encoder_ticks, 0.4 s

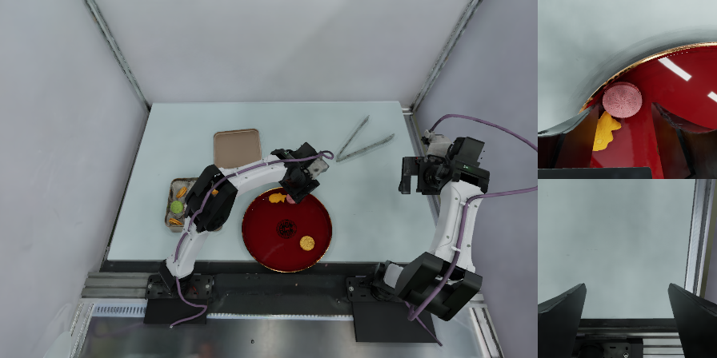R joints -28 69 67 -57 -15 -23, 254 -399 201, 56 0 -83, 1 -100 0, 85. L joints -49 128 101 -44 2 5, 313 -55 39, 20 -28 -94, -81 -58 1, 56. Camera -169 6 959, 51 3 -86, 2 -100 -2
1734,2832,2811,1398,1874,1786,85,1486,3503,3198,1552,2073,2107,56

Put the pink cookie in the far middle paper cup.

1734,2832,2811,1398,1874,1786,85,1486,3513,3173,1582,2064,2095,54
